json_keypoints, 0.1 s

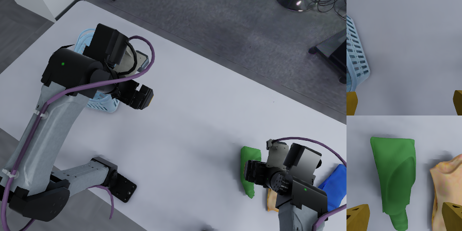R 277 -198 124, 34 11 -93, 35 -94 2, 70. L 247 249 270, 42 -1 -91, -1 -100 0, 89. Camera 51 -7 803, 33 20 -92, 52 -86 0
{"right": {"points": [235.3, -211.5, 235.5, 261.0, -156.0, 122.9, 292.4, -240.1, 124.4]}, "left": {"points": [197.0, 249.6, 378.9, 246.9, 194.2, 270.2, 247.8, 303.2, 269.7]}}

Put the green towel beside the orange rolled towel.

{"right": {"points": [195.7, -233.2, 302.2, 222.0, -173.5, 191.6, 255.9, -258.1, 191.6]}, "left": {"points": [197.0, 249.6, 378.9, 246.9, 193.9, 270.2, 247.8, 303.6, 269.7]}}
